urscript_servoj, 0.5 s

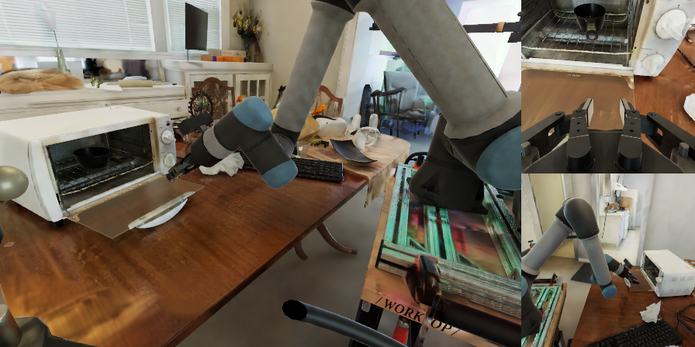R joints -177 -44 119 -214 -99 6, 656 128 83, 76 -12 -64, -14 -99 2, 38. Camera 287 674 374, 23 -88 -41, -96 -28 4
servoj([-3.0944, -0.7764, 2.0703, -3.7344, -1.7247, 0.1090])
rq_move(141)

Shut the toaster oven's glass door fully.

servoj([-3.0703, -0.7241, 2.2828, -4.0717, -1.8111, 0.1684])
